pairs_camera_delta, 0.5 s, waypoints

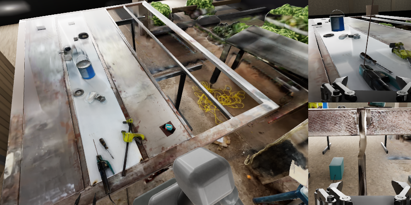R 221 555 1232, -41 -50 76, 90 -34 27, 88. L -396 551 888, -5 -59 81, 100 -3 3, 89. Camera 1178, 0 -64 -77

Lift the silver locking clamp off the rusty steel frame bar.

R: position x=-16 y=-6 z=+12 rotation rx=-0.1 ry=-0.1 rz=+0.5 grip=+1
